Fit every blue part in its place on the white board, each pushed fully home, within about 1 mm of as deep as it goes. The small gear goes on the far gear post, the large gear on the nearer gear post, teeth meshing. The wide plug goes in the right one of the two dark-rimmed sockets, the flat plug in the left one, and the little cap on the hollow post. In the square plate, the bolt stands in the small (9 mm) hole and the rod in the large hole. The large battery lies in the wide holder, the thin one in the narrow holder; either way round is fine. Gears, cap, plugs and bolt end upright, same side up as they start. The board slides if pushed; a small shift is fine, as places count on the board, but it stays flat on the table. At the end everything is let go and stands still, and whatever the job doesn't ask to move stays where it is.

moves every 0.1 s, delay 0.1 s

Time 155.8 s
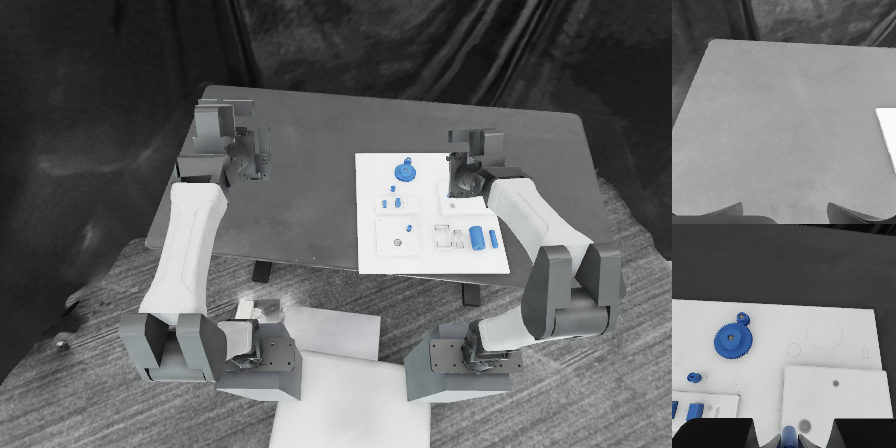C561 R568692375496577564600498509013 L453662370503565576600500495074

R466504467496487499490
R466503468496487499490
R466503467496487499490
R467503467496487499490
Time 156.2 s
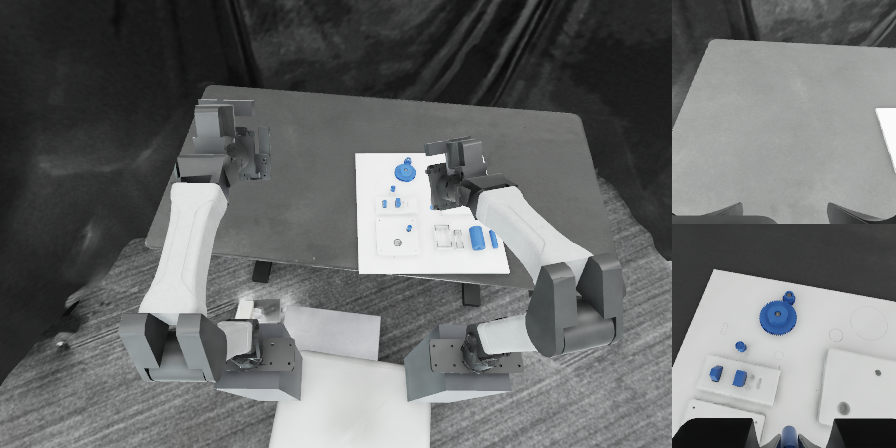C561 R557693368488579560598498522013 L453662370503565576600500495074

R467503466496487499490
R467503466495487499490
R475503471496490499490
R478504474496491499490
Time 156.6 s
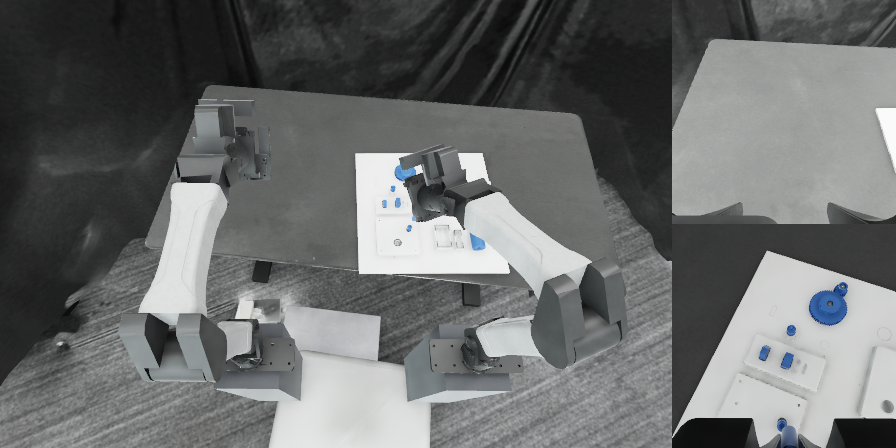C561 R544693359479582553592498539013 L453662370503565576600500495074

R480503476496492499490
R485502481497495500490
R488504485497496499490
R491506489497498499490
